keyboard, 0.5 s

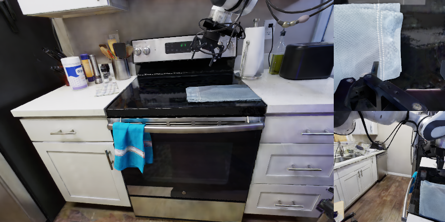R 152 156 798, -37 93 5, -92 -37 12, 88. Camera 325, -3 45 89, 100 8 0

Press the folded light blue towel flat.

> s1 x1
